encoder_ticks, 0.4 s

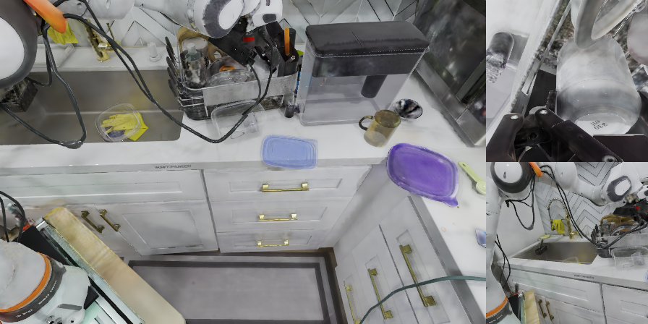R joints 5 26 -11 -90 3 141 9, 782 -78 127, 40 -10 -91, 26 97 1, 79. Camera 163 -448 569, 49 36 -79, 59 -81 0
2100,2346,1917,1028,2079,3651,2148,79

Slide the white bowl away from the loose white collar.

2093,2323,1911,991,2072,3665,2147,87
